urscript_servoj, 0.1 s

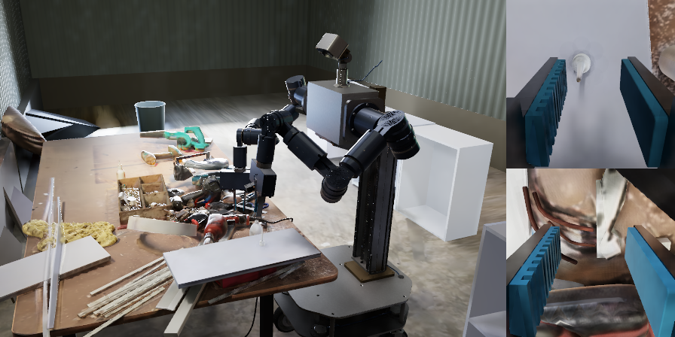R joints 161 -120 20 35 57 -87 -2, 439 -14 58, 5 9 -99, -90 44 0, 31. L joints -146 -76 136 -95 -49 117 -48, 492 343 209, 12 -2 -99, -10 -99 0, 27. Camera 994 1677 881, -32 -88 -34, -94 34 0
servoj([2.8141, -2.0963, 0.3483, 0.6141, 0.9939, -1.5168, -0.0403]) # right
rq_move(168) # right
servoj([-2.5555, -1.3178, 2.3691, -1.6538, -0.8485, 2.0448, -0.8382]) # left
rq_move(181) # left

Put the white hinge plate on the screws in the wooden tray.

servoj([2.7923, -2.0880, 0.3365, 0.6256, 0.9833, -1.5078, -0.0383]) # right
rq_move(170) # right
rq_move(185) # left
